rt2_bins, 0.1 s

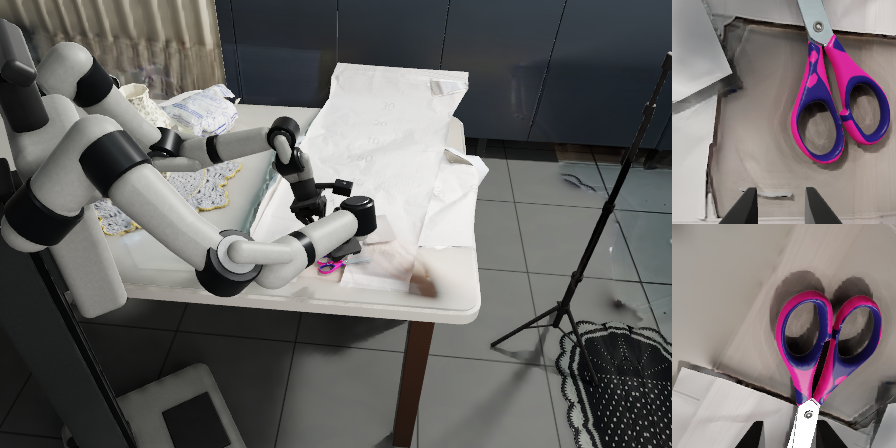R 466 -172 71, 4 25 -97, 15 96 25, 18. L 475 -78 67, 11 -41 -90, -61 -74 27, 17. Camera 23 -939 985, 37 64 -68, 87 -50 0

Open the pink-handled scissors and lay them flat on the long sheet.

0 128 129 123 127 128 128 203 129 126 124 128 127 128 205
